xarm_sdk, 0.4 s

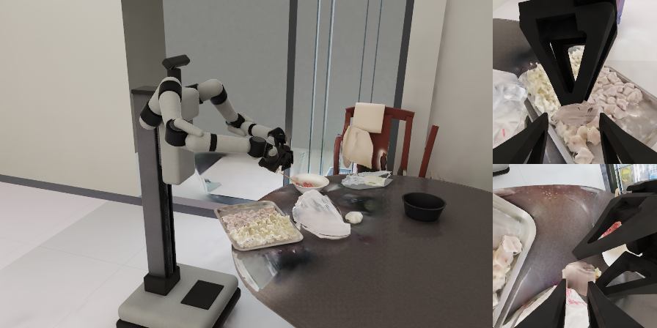R 452 -46 189, -2 64 -77, 33 73 60, 17. L 452 -17 182, 2 -95 -30, -100 -3 0, 44. Camera 906 -1659 820, -32 88 -34, 94 34 0
right.set_servo_cartesian([451.7, -46.0, 189.0, 142.2, -12.9, 165.8])
right.set_gripper_position(163)
left.set_servo_cartesian([452.1, -17.4, 181.9, 179.5, -72.7, -88.0])
left.set_gripper_position(419)

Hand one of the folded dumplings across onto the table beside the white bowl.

right.set_servo_cartesian([451.8, -46.1, 188.9, 142.2, -12.9, 165.8])
right.set_gripper_position(155)
left.set_servo_cartesian([452.0, -27.5, 177.6, 179.3, -72.9, -87.8])
left.set_gripper_position(420)
